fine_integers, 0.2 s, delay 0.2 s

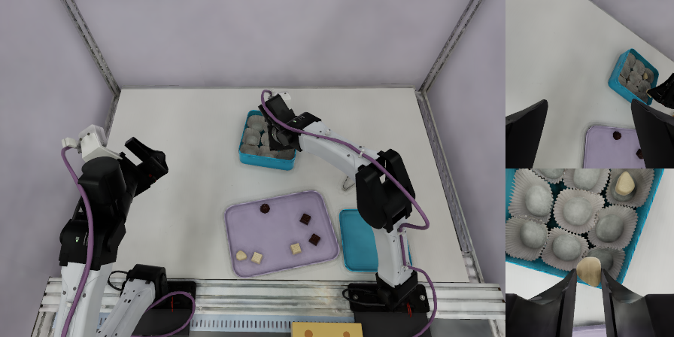R 426 -27 108, 61 7 -79, 14 -99 2, 24. L 231 290 311, 92 10 -37, 27 -85 46, 86. Camera -160 18 965, 50 3 -86, 2 -100 -3
42582,-2739,10845,-29354,-2082,-10152,2422,23127,28971,31133,23138,7378,16088,8600

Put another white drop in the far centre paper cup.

49388,-1793,12046,-28265,-3589,-10579,1413,23130,28972,31156,23131,7379,16095,8600
